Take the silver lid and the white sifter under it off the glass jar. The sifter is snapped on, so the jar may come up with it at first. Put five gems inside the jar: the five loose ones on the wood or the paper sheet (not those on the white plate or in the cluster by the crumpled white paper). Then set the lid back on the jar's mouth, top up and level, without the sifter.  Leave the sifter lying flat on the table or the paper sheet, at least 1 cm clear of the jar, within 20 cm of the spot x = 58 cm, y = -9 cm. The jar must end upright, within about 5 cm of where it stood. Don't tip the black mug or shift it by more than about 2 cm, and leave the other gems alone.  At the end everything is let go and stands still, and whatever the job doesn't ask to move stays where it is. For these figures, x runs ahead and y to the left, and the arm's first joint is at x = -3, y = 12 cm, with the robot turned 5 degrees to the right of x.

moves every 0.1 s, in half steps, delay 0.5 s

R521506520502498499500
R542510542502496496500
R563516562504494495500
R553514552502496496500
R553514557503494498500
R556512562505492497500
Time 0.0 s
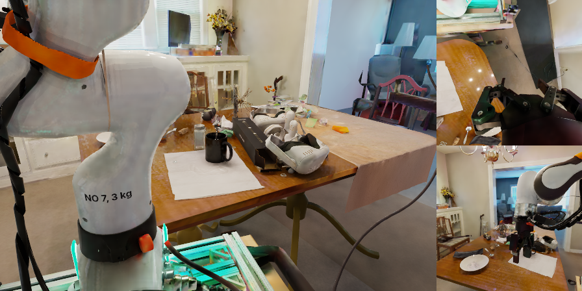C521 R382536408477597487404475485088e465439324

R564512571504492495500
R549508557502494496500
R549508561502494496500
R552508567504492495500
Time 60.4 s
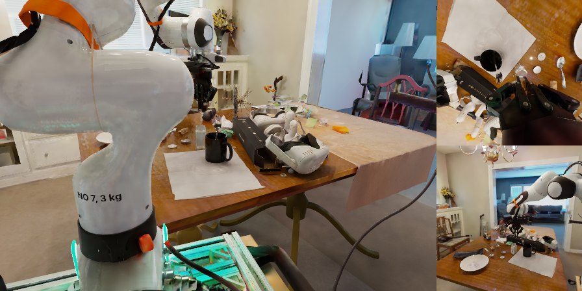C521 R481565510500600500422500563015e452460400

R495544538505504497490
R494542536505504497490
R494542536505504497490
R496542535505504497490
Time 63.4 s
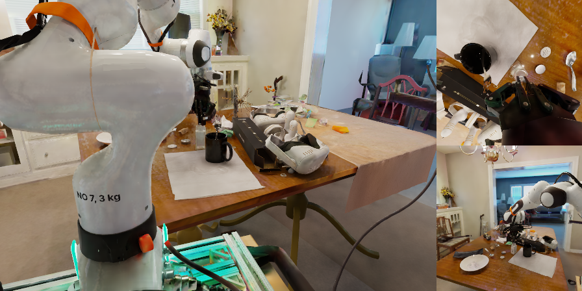C521 R480579515501600501424500565015e451469408

hold
hold
hold
hold
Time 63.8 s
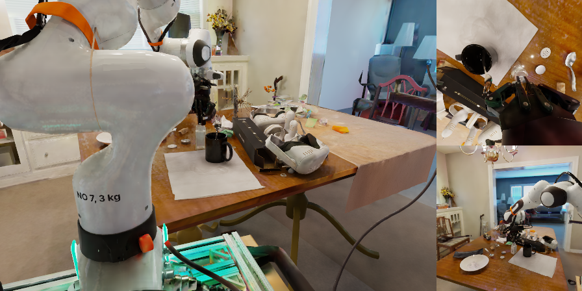C521 R480579515501600501424500565015e451468407

hold
R501500502500500500523
R501500502500500500523
R501500502500500500522
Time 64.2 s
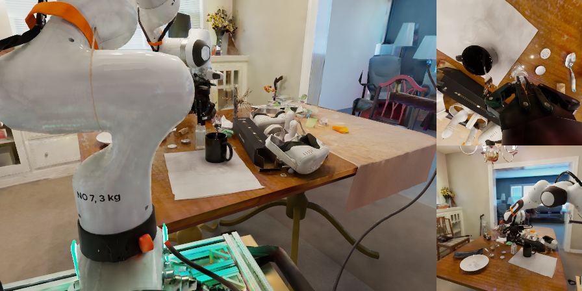C521 R480579514501600501424500565015e451468407

R501500502500500500520
R501500502500500500512
hold
hold
hold
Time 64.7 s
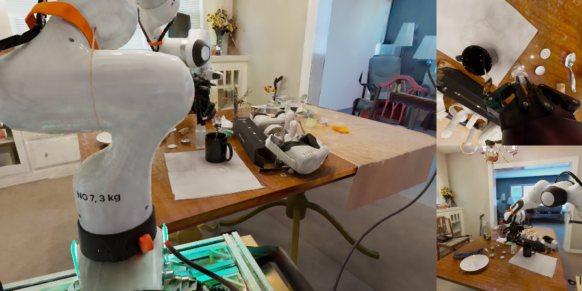C521 R480579514501600501424500565026e451468407

hold
hold
hold
hold
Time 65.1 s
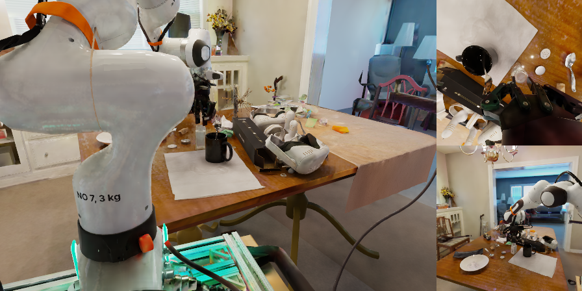C521 R480579514501600501424500565037e451468407

hold
R503454501
R504408500
R521374485
R539356467
R555392448501504497500
R564436433502506496500
R567478422501508495500
R548504436500506496500
